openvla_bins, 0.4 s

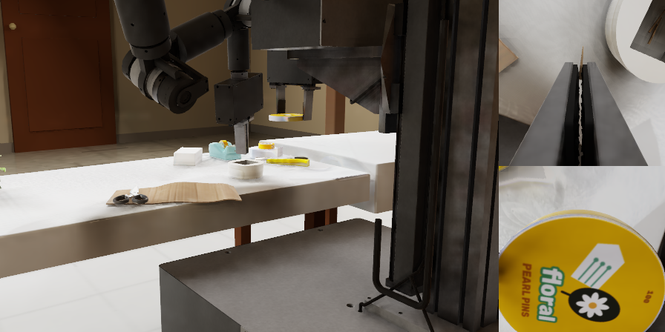R 111 -131 1283, 0 98 19, 64 15 -75, 84. L -16 -41 1170, 3 94 34, 41 -32 85, 0. Camera 265, 0 -98 -19

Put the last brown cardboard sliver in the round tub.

128 128 128 128 128 128 220 129 127 145 149 177 147 0
